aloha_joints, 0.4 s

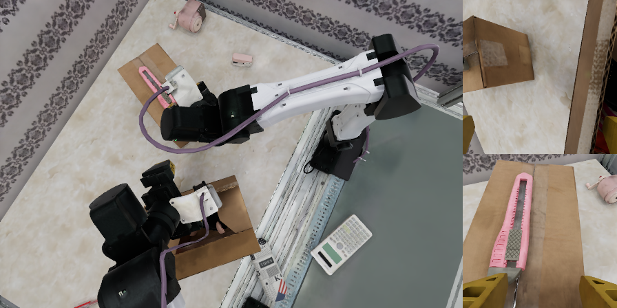R joints 35 96 77 -36 44 42, 400 -164 205, 74 -34 -58, -39 -92 4, 52. L joints -31 94 92 -58 23 92, 293 27 236, 16 -57 -81, -70 51 -50, 92. Camera 171 6 767, 11 -17 -98, -89 -46 -2
[-0.547, 1.640, 1.597, -1.014, 0.409, 1.602, 0.99, 0.610, 1.667, 1.337, -0.623, 0.772, 0.726, 0.56]

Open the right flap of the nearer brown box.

[-0.577, 1.720, 1.701, -0.987, 0.355, 1.558, 1.00, 0.677, 1.408, 1.113, -0.668, 0.703, 0.626, 0.56]
